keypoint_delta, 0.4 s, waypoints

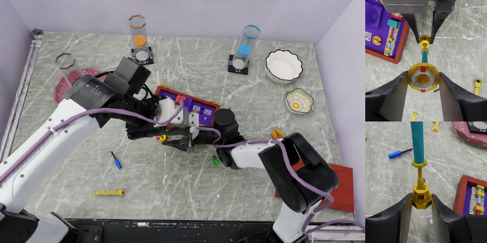R -13 770 276, -99 12 3, 2 -9 100, 26. L -51 648 265, 54 84 8, 0 9 -100, 43. Camera 851, 4 92 40, 100 -5 0

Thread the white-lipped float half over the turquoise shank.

R500500500500499515500501486 L504506502498500510499504482
